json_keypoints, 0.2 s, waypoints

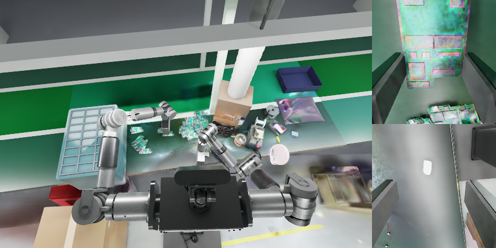R 337 -50 57, -1 1 -100, -100 9 1, 46. L 554 164 53, 0 -1 -100, 100 -1 0, 38. Camera -100 49 1295, 49 -1 -87, -2 -100 0
{"right": {"points": [337.6, -50.7, 177.4, 369.3, -52.7, 57.1, 303.9, -46.7, 57.7]}, "left": {"points": [554.4, 164.8, 173.4, 582.9, 163.3, 53.3, 525.1, 164.0, 53.5]}}

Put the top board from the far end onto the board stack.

{"right": {"points": [337.7, -50.7, 177.4, 368.7, -52.6, 57.0, 304.5, -46.7, 57.7]}, "left": {"points": [550.3, 141.7, 160.4, 577.1, 141.3, 40.3, 523.0, 141.4, 40.5]}}
